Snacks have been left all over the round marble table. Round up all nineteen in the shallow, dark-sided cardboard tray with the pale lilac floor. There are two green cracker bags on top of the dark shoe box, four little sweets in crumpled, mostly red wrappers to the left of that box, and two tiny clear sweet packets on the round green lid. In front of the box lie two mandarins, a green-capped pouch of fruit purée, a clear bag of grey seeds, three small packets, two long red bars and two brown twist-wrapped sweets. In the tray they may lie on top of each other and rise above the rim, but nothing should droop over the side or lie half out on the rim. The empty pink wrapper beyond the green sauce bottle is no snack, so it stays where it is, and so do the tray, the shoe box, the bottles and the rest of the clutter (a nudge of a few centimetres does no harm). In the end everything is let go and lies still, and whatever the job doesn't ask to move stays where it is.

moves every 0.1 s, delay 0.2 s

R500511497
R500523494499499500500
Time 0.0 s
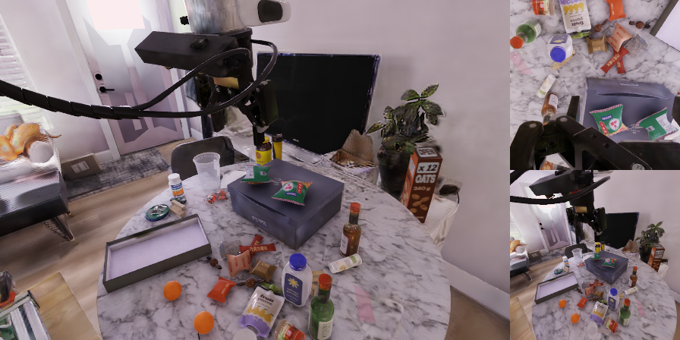C528 R491540353502598517421491560088e390455277

R502545489498498499500
R504563484498497498500
R505580479497495497500
R506588475496494496500
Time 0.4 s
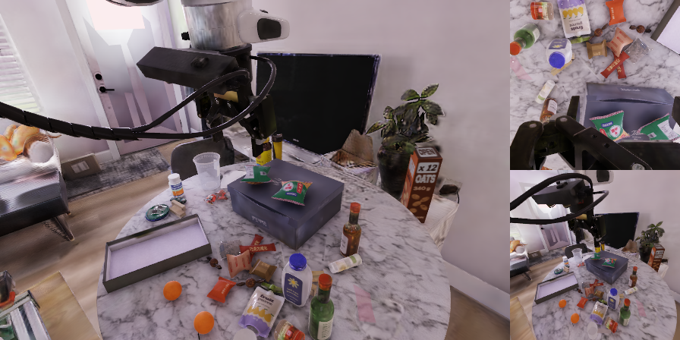C528 R490549352502599516420492560088e392454278

R506592473495493496500
R506592473494493495500
R506591474494493495500
R507591474494492495500
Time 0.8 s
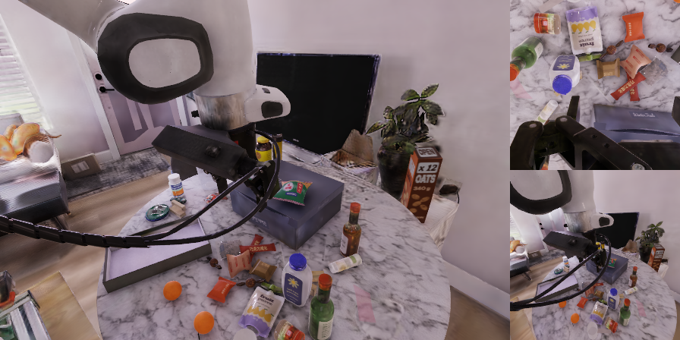C528 R490576345503599512418496557088e399454285

R507591475494492495500
R508592477495493496500
R508591480495494496500
R509589482495494496500
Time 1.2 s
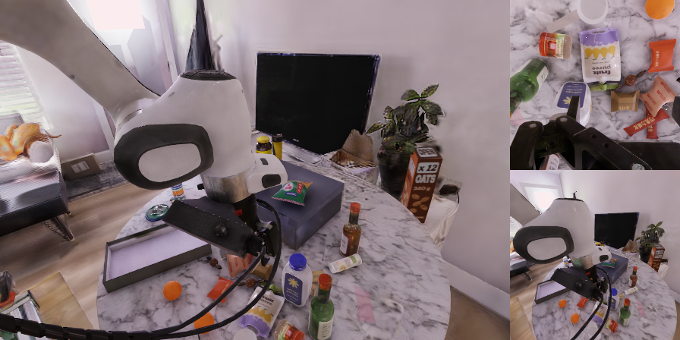C528 R490603338506600508414501552088e413457299

R508575487495494497500
R510560492496495498500
R513536497498497498500
R514517501
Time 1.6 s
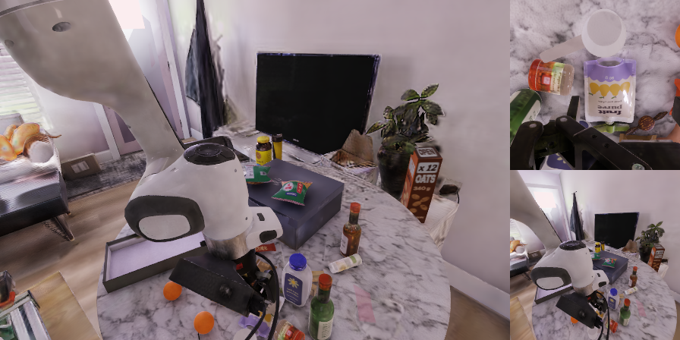C528 R489626332508600503412506547088e428465314

R513505503
R511499503
R509497503
R508498501
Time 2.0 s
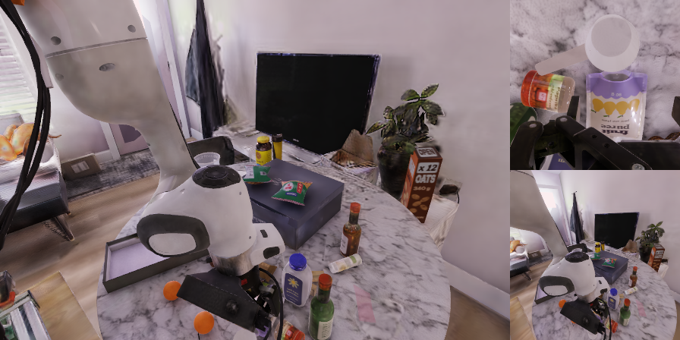C528 R490631332508600502412506547088e434470317

R506498501
R504499500
hold
hold
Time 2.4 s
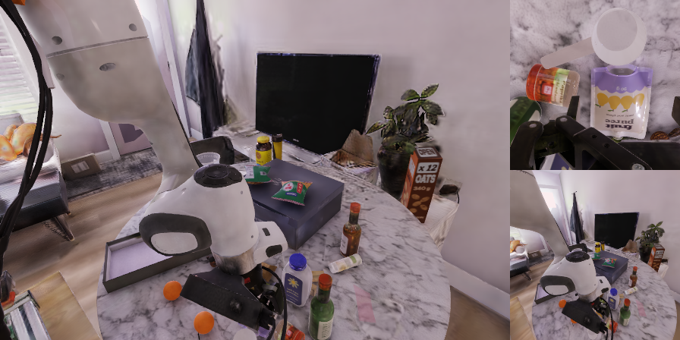C528 R492630332510600503412507546088e435470317

hold
hold
R500512502
R500524504
R500534503
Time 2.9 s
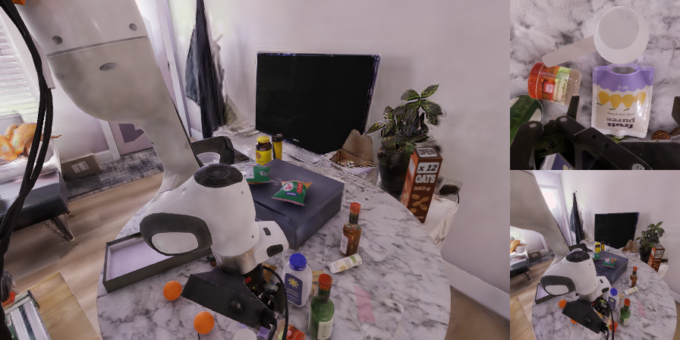C528 R492631333510599503412507546088e436471317

R501541501
R502538500
R503531500
R504522501
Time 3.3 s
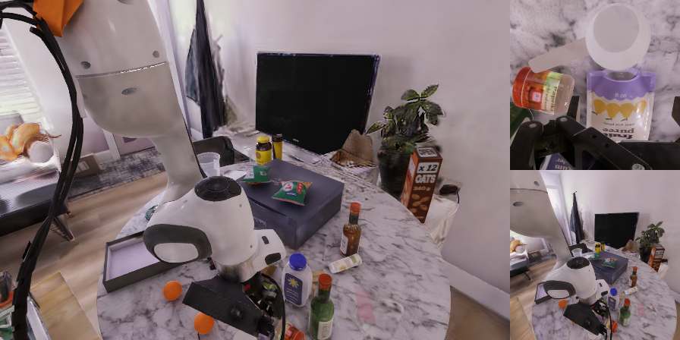C528 R491639333510599503412507546088e442476318

R504514502
R503508502
R502504501
R501502500
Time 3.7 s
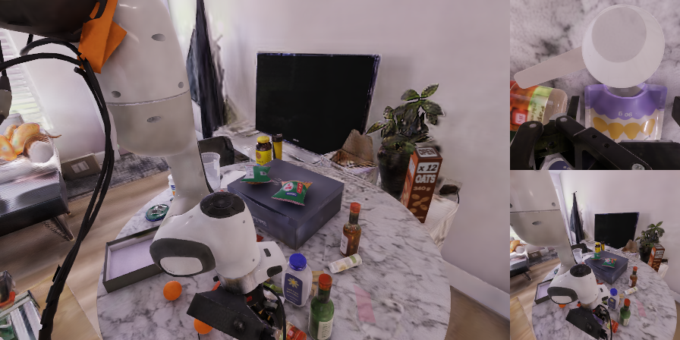C528 R492645334510600503412507546088e448481319

hold
hold
R501501500500500500460
R501502500500500500460
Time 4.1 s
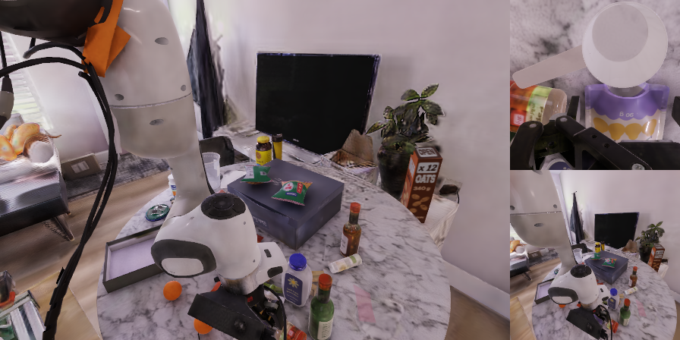C528 R492645334510599503412507546088e448482319

R501502500500500500460
R500501500500500500460
R500502500500500501460
R500502500500500501460
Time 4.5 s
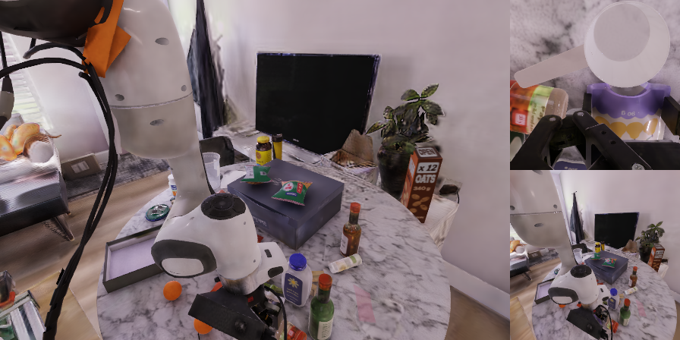C528 R492645334510599503412507546066e448482319

R492492501500500501460
R485482503500500501460
R484457503
R483432503
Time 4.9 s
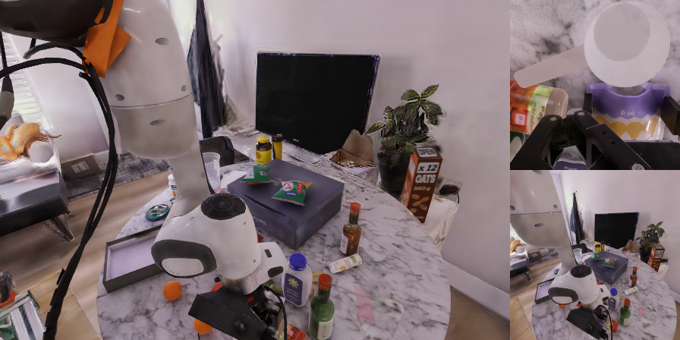C528 R492645334510599503412507546066e446480319

R469416515
R453410529502504501490
R427430545503508503490
R407454554503512505490
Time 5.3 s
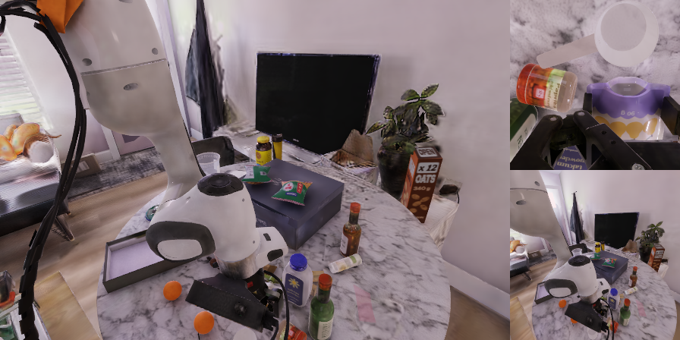C528 R492630336512599500411511544066e433472320

R394476551503516506490
R393488544502518506490
R396493536501521506490
R399494532501522506490
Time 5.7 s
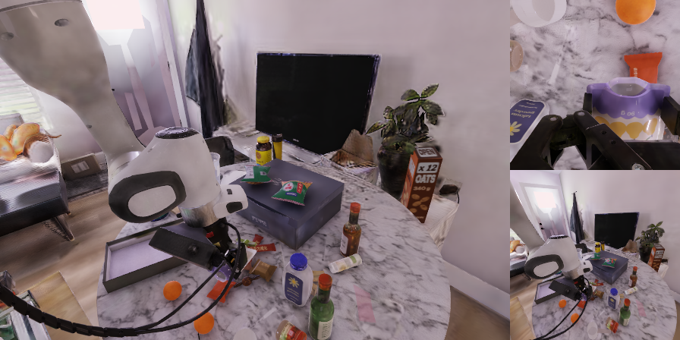C528 R469620354511599501416509553066e413462319

R400494530501523507490
R399493528501523507490
R400493527501523507490
R400493525500523507490
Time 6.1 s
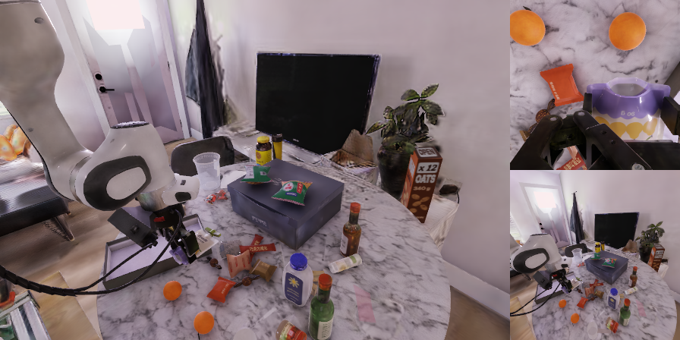C528 R441620367509600500427507568066e403460319

R400495524500522507490
R401498524500522507490
R406510525499521506490
R412523525498519505490
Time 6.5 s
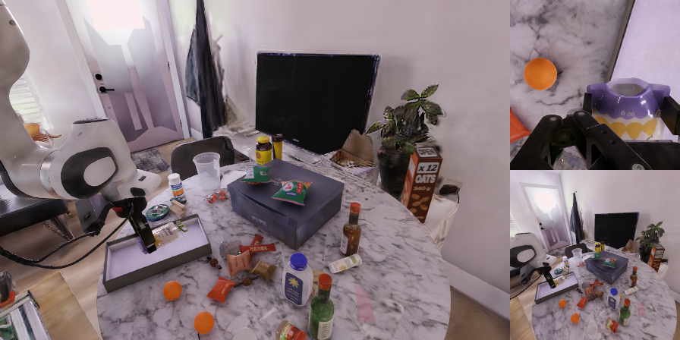C528 R413620377505600502441501581066e395460320

R438545517497515503490
R462564510496511501490
R486564504497507500490
R500557501497504499490
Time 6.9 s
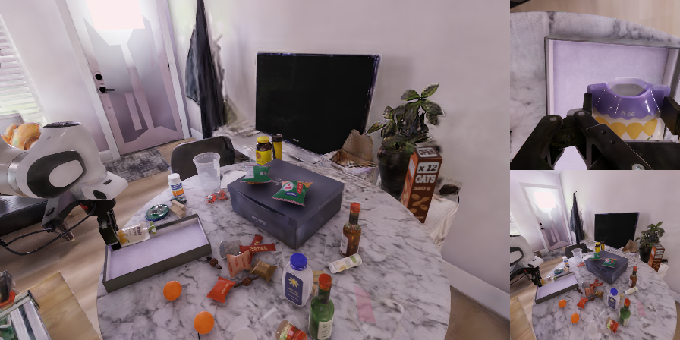C528 R389627384499600502453498588066e387465329

R505540502498503500490
R503525504
R499511504
R498503503
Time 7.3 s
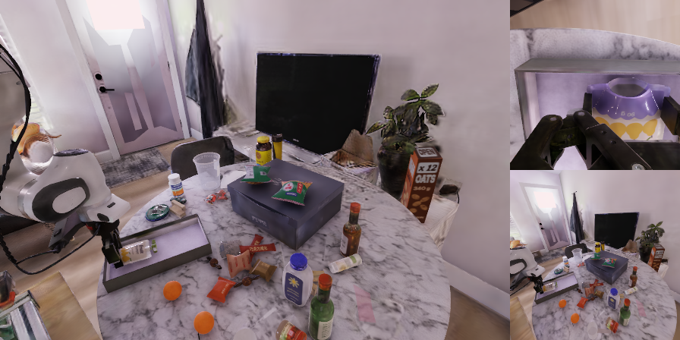C528 R390643383501600499456501590066e385475344

R498499502
R498498501
R498498501
R498498501
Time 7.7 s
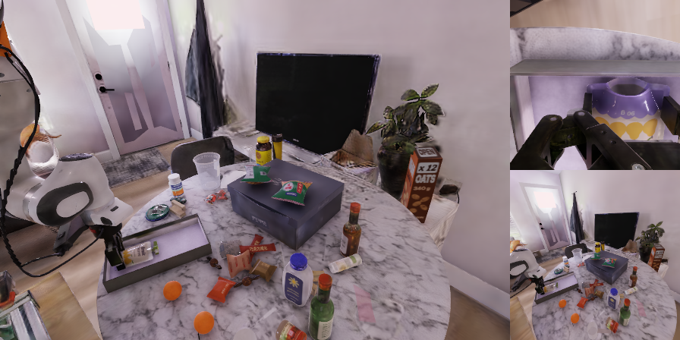C528 R390644383500600499456501590066e386477346

R498499501500500500522
R499499500500500500522
R500499499500500500522
R500499498500500500516
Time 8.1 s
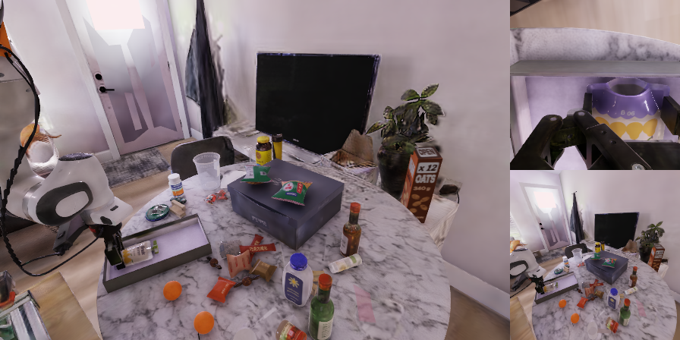C528 R390644384500600500456500590072e386477346

R500499498500500500507
R500499498
R500499498
R500499498
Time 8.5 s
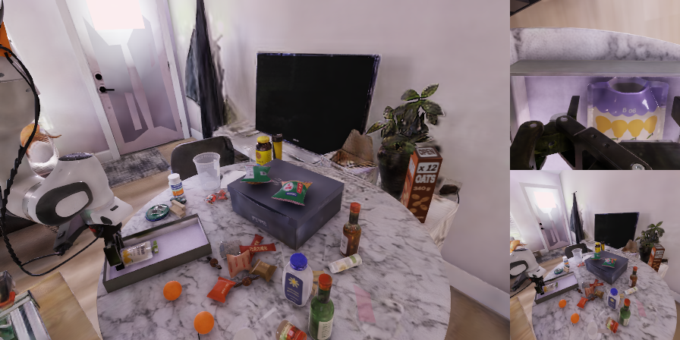C528 R389644384500600500456500590088e386477346

R500499498
R500499498
R501499498
R501499498
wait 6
R500488500
R500477500
R508458497500498500500
R516442492499496500500
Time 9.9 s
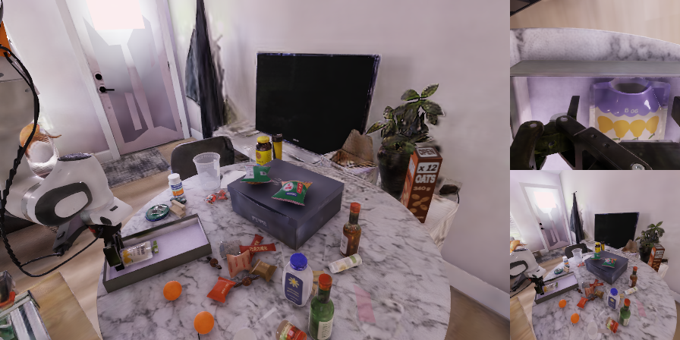C528 R390643384500600501456500590088e385475343

R536442482498490501500
R552447473498486502500
R568463465497482502500
R577477461497480502500
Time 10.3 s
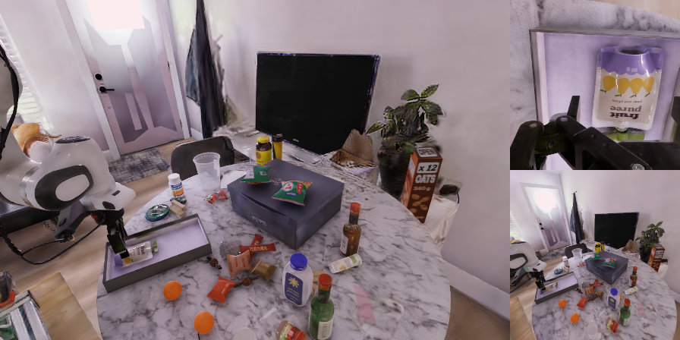C528 R400629383502600502449500586088e388467333

R580487462497478502473
R581493465498477502473
R580496468498476502475
R580497471498475502485
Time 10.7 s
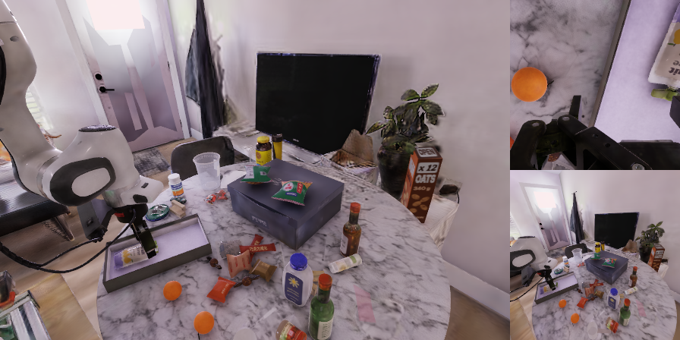C528 R425624372502600501433500574075e399462324

R578500473498476502495
R579502477498477502500
R575512481499481502500
R571523483498484502500
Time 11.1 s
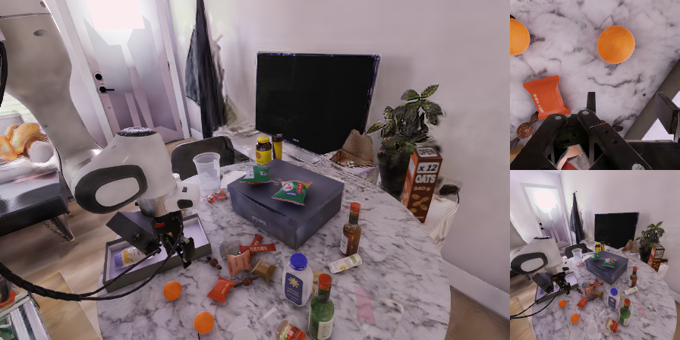C528 R450623361502600501417501556060e410462321

R551535490498489503500
R534543497497494503500
R517545504497497503500
R509544508498498501500
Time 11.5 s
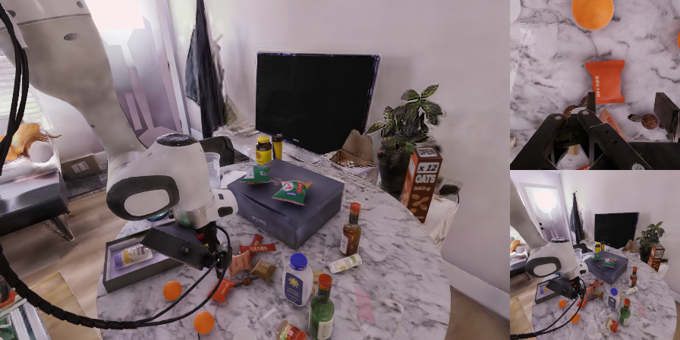C528 R467627354501600502411500545060e420466323

R507541509
R507539508
R508533506
R508529506
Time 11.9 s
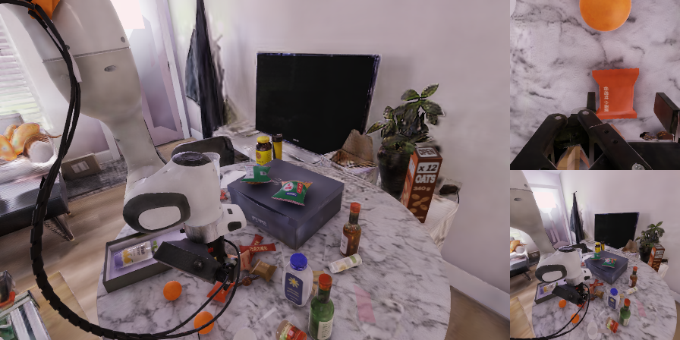C528 R467637355500600500410500544060e428472329

R508523506
R508518506
R507514506
R507511505
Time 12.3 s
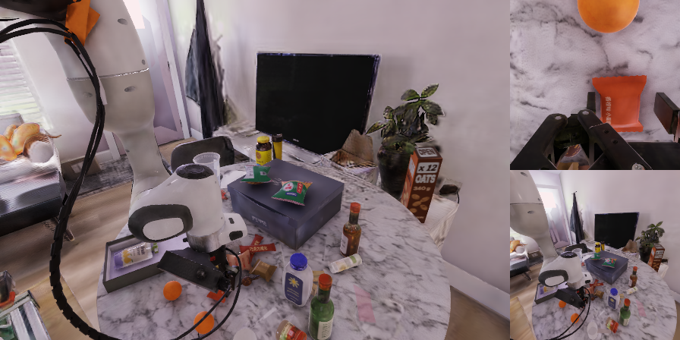C528 R468643355500600500410500543060e432477332

R507509505
R506508505
R506508505
R506508505
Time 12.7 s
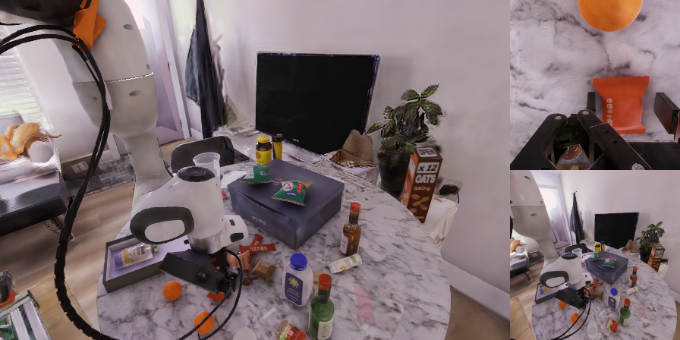C528 R468643355500600500410500543060e433478332

R505507504
R504506502
R502504501
hold
